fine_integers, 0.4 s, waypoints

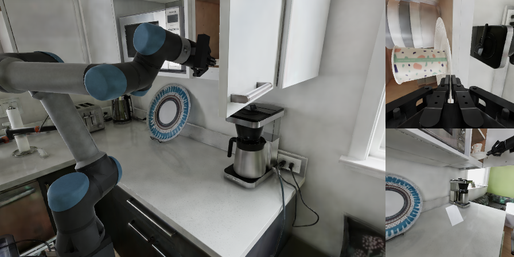R 469 -206 579, 97 1 -26, -26 0 -97, 3. Camera -190 -679 636, 71 61 -35, 64 -76 -3
46914,-20623,57941,-13999,13976,-10646,272

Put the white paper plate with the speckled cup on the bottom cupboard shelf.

47727,-20998,57793,-14005,13979,-10627,0
